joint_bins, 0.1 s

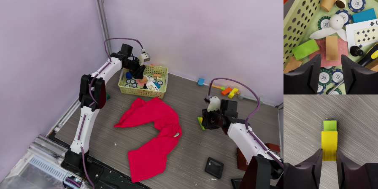R joints 12 112 77 -21 -12 -18, 445 -183 48, 49 33 -81, 56 -83 0, 25. L joints 3 144 131 -40 33 36, 602 262 72, 53 -53 -67, -70 -72 2, 37. Camera -12 -10 803, 53 23 -82, 40 -92 0

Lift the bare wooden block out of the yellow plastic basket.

128 128 128 127 128 128 43 128 128 128 128 128 128 108
